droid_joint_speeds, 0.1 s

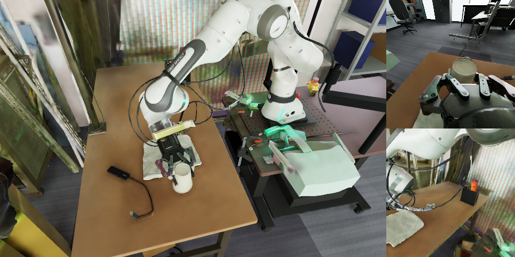R joints 23 39 -3 -99 70 112 47, 545 403 85, -28 81 -52, 94 33 0, 62. Camera 599 866 764, -13 -72 -69, -98 18 0

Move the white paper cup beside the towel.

[0.25, -0.42, -0.22, -0.44, -0.49, 0.42, 0.25, 0.30]
